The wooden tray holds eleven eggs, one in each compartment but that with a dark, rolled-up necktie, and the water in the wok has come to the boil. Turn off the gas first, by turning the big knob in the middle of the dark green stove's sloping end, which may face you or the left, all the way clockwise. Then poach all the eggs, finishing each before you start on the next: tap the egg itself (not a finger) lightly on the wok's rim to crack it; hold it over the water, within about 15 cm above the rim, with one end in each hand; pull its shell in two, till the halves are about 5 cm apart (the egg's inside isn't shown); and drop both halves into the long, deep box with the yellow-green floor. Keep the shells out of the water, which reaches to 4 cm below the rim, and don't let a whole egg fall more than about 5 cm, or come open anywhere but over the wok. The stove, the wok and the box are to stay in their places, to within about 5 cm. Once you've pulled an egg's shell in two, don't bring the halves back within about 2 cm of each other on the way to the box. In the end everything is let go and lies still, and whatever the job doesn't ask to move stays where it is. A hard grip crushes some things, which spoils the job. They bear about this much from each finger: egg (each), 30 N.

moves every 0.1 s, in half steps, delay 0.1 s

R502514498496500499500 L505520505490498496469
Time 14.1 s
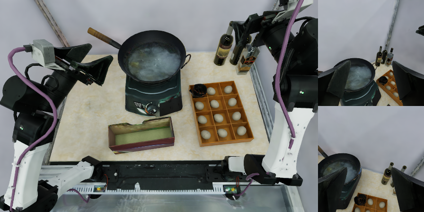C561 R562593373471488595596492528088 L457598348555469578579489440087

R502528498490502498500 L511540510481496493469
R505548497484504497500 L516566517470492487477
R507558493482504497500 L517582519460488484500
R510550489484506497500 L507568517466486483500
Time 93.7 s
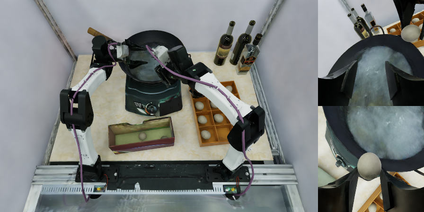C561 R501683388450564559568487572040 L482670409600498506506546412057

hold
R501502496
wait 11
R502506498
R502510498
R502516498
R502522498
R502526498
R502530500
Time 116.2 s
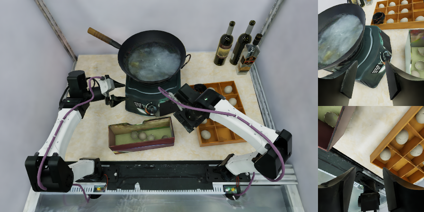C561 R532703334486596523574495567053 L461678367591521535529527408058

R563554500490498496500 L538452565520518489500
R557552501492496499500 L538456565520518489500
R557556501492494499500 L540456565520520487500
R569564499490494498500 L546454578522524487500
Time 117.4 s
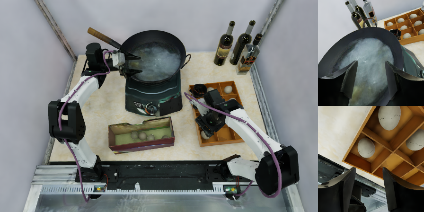C561 R555721335487597519577498564053 L476673400599505516513540409058

R499524492492496499500 L527476535513512494500
R502526490492498499500 L524480526509512495500
R502526488490498498500 L521484522509510495500
R502524488490498498500 L518486517507508495500
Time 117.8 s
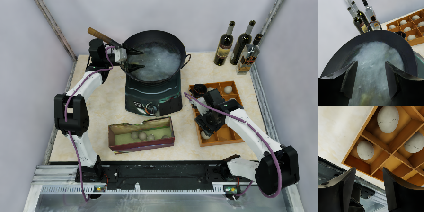C561 R555722336486597520576497565053 L479671406599501512510544411058

R501516492492498499500 L518488515507508497500
R501510496 L518488517505508497500
R500504498 L518486517505508497500
L514488512505506497500
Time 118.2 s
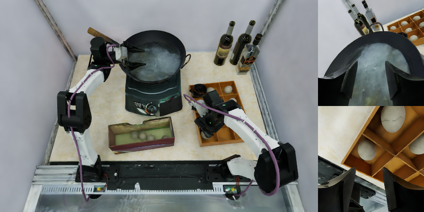C561 R555724335487598517576499565053 L480671409600500510509545411058

L511492508
L510492504
L510490502
L510490504
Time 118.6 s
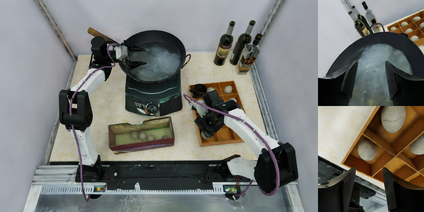C561 R555724335486598516576499565053 L480671409600499508508546412058

L510492504
L508494503
L506498501
hold
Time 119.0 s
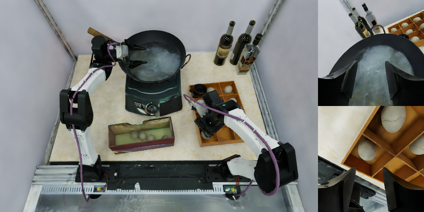C561 R555724335486598516576499565053 L482670410600498507507547412058

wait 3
R496510499498490500500
R494522499498482500500
R492536499498478500500
R492540501500478500500
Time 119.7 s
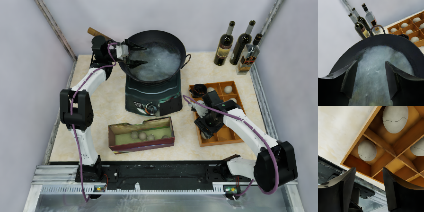C561 R555726334487598514573500568053 L482670410600498507507547412058

R489536504502482500500
R489522508504486503500
R488518510506490503500
R489516508506492503500
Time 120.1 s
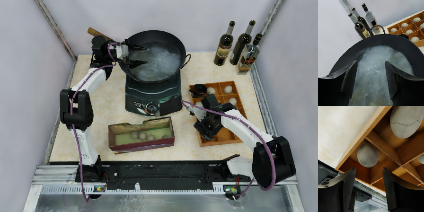C561 R555732333487598512569501572053 L482670410600498507507547412058

R489518506504494503500
R489518504504496503500
R489518506504496503500
R489518504504496503500
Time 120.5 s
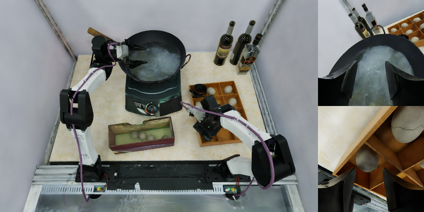C561 R555735334486598512568500573053 L482670410600498507507547412058

R491512505
R493508503
R493502503
R495500503
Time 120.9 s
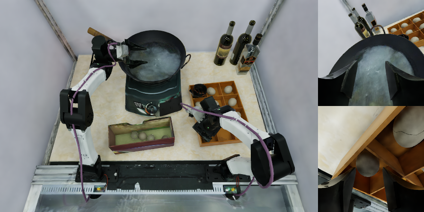C561 R555737334485598513568501573053 L482670410600498507507547412058

R496500501
R496500501
R496500501
hold
hold
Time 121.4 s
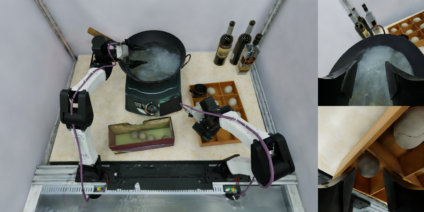C561 R554737334485598513567501574053 L482670410600498507507547412058

hold
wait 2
R502500500500500500492
R502500500500500500492
R502500500500500500484
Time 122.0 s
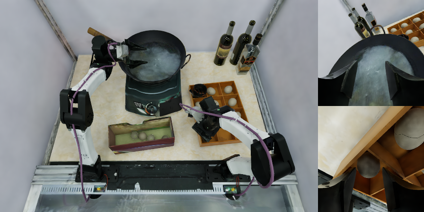C561 R554737334485598513567500574049 L482670410600498507507547412058

R502500500500500500484
R500500500500500500486
R500500500500500500489
R500500500500500500492
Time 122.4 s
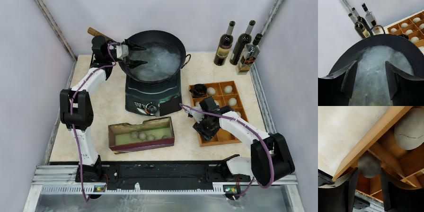C561 R554737334485598513567500574041 L482670410600498507507547412058

R502500500500500500492
R500486500
R500474500
R500446500
R500420502
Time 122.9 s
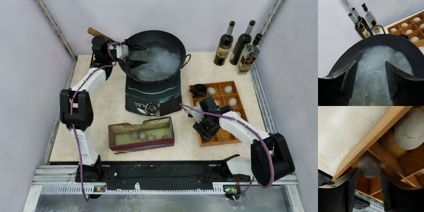C561 R554737334485598513567501575041 L482670410600498507507547412058

R494386509
R490368515508502503490
R474366522509500507490
R457372530513500510490
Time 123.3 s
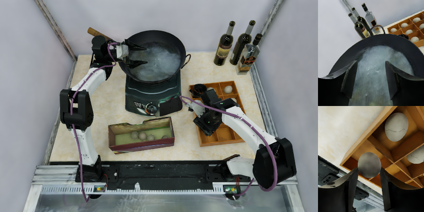C561 R553723337484597516566499575041 L482670410600498507507547412058

R441380541516502515490
R429386552518504517490
R424394561517506519490
R419396566521506522490
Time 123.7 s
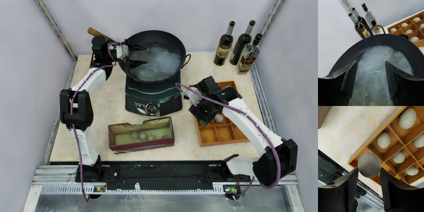C561 R544706345477594525564495577041 L482670410600498507507547412058

R414400571525506524490
R411400575526506524490
R415410576526506524490
R417418578528506525490
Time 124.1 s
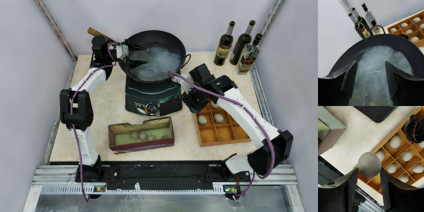C561 R532694355469589533564494577041 L482670410600498507507547412058

R423424575528506525490
R423428575530506527490
R420426581532506527490
R418424582534506530490
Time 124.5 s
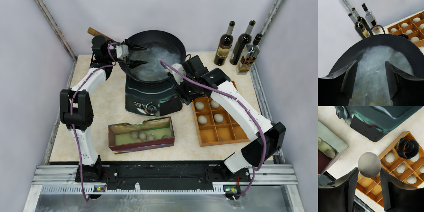C561 R522688364463584540564492576041 L482670410600498507507547412058

R414426586534506530490
R416428586534506530490
R420430581534506530490
R434434569530506527490
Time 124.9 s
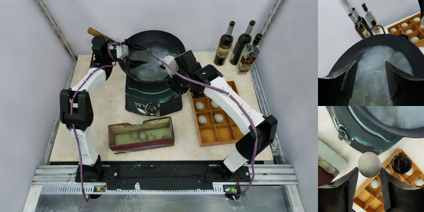C561 R512685374457576548565489575041 L482670410600498507507547412058

R446446560526506524490
R455452554523504522490
R462458551519504519490
R465464545517504519490
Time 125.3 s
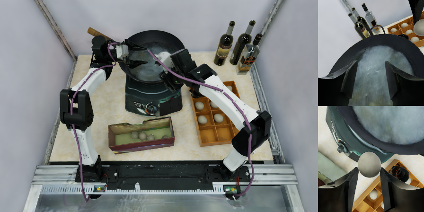C561 R507685380454571553566487574041 L482670410600498507507547412058

R469464540516504517490
R472462538516504517490
R474464534516504517490
R474466534514504516490
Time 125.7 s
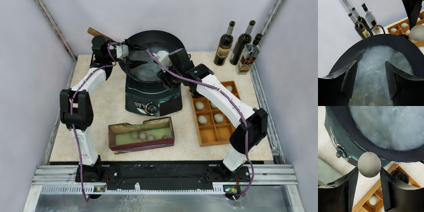C561 R504686383453569554566487574041 L482670410600498507507547412058

R476468535514504514490
R479470529512504514490
R482470525510504514490
R484464522510504514490
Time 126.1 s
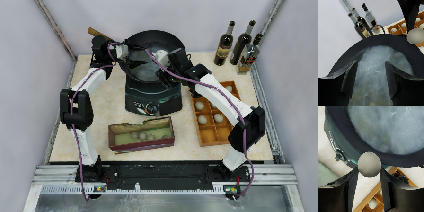C561 R503686385452568555566486574041 L482670410600498507507547412058

R485464520510504514490
R485464520510504514490
R485464520510504512490
R485466520510504512490
R487468516511502510490
R492474511507502507490
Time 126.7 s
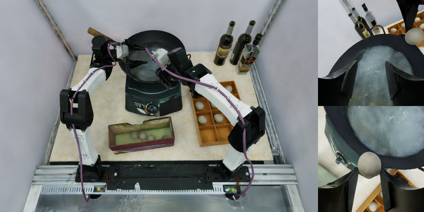C561 R502685386451565558567487573041 L482670410600498507507547412058

R497484504
R500492498
R503500496
R505504497
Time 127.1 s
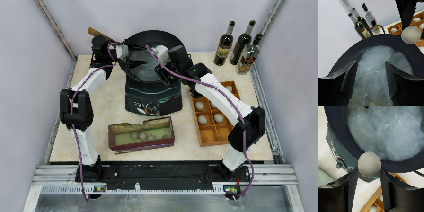C561 R500682388449562560568487572041 L482670410600498507507547412058

R505504497
R503504494
R503504494
R503504494
R505504497
R503504496
R503504496
R503504496
R503504496
R503502496
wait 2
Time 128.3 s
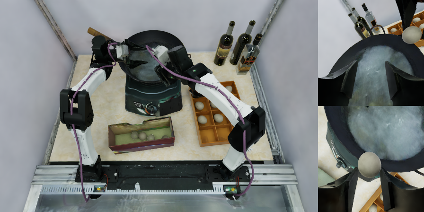C561 R501682387449563559568487572041 L482670410600498507507547412058

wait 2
R502504500
R500508500
R500514500
R500520498
R500522498
R500518502
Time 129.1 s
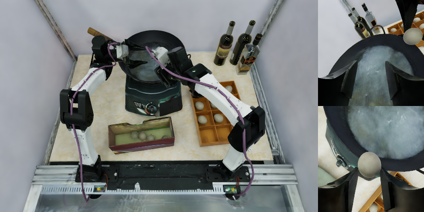C561 R501684387450564558568487572041 L482670410600498507507547412058

R498516502
R498518502
R498524502
R500528502
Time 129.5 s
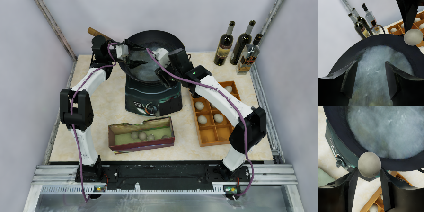C561 R501685387450563559568487572041 L482670410600498507507547412058

R500532502
R498538500
R500500500500500500490
hold
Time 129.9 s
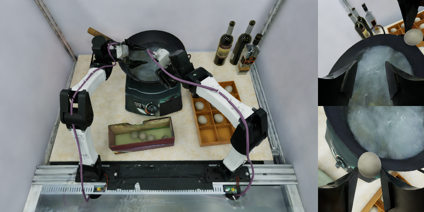C561 R501685387449561560568487572041 L482670410600498507507547412058

hold
hold
R497482508507488493490
R493462517516476486490
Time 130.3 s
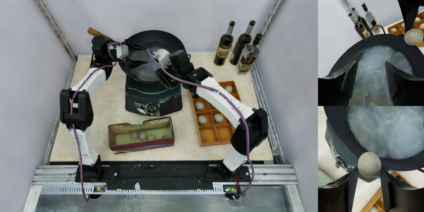C561 R501685386449561560568487572041 L482670410600498507507547412058

R489450533525464482490
R485452542530458478490
R486474550530454476490
R485494554528452474490
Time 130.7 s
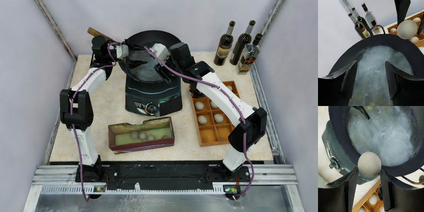C561 R500675392444557560555471578041 L482670410600498507507547412058

R482504560528450474490
R478506563528450474490
R476502559528452476490
R478500551525454480490
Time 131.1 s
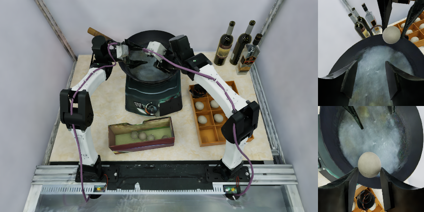C561 R499675400440557556537458583041 L482670410600498507507547412058

R479500541523460481490
R486502526516470488490
R487506520512474490490
R489508519509478491490
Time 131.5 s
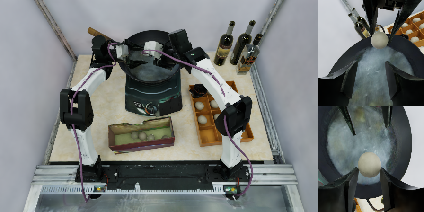C561 R497675406437557552520447582041 L482670410600498507507547412058

R488504522509478493490
R490506523509480493490
R491510521507482493490
R489508520507482493490
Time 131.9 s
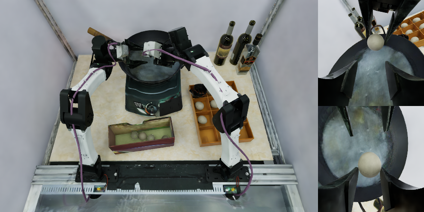C561 R496674409435557550512442581041 L482670410600498507507547412058

R489508517507484495490
R492510511504486499490
R495512505500490500490
R495512503500492500490
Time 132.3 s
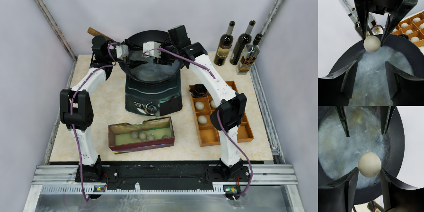C561 R495674412434557549506439579041 L482670410600498507507547412058

R493512503498494500490
R493512503498494502490
R493510503
R497506504
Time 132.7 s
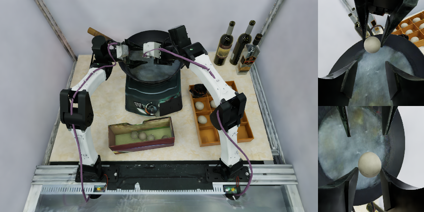C561 R495675412433557547504439579041 L482670410600498507507547412058

hold
hold
R498494500
R500496500
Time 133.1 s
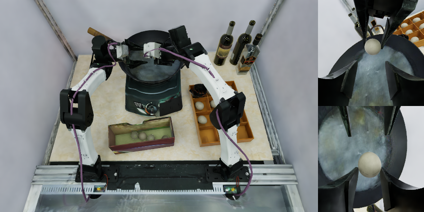C561 R495676412432557546504440580041 L482670410600498507507547412058

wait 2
L510500500
L520498499
L535498499
L542496501
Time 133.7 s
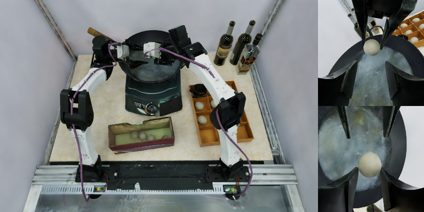C561 R495676412432557546504440580041 L483670409600498506506547412058

L540494504
L525496510
L516500513500494500500
L512500514500494500500
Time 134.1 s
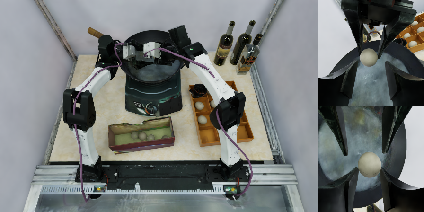C561 R495676412432557546504440580041 L489669408600498504504547412058

L516500513500494500500
L521498509
L521496507
L519496509
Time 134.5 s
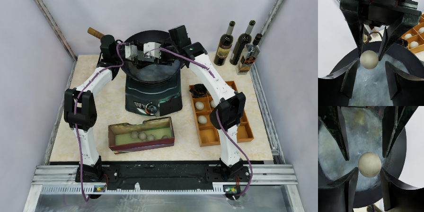C561 R495676412432557546504440580041 L492669408600499504505547412058

L512498512
L506500511
L502500511
L500500510
